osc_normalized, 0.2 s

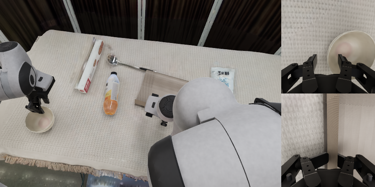R 451 -73 18, 32 -5 -95, 93 -17 33, 4. L 385 467 61, -19 0 -98, -98 0 19, 45. Camera 104 -4 870, 44 7 -89, 15 -99 0

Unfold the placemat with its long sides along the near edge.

[0.001, 0.001, 0.005, 0.005, -0.001, 0.007, 1.00, 0.000, 0.000, 0.000, 0.000, 0.000, 0.000, -0.06]
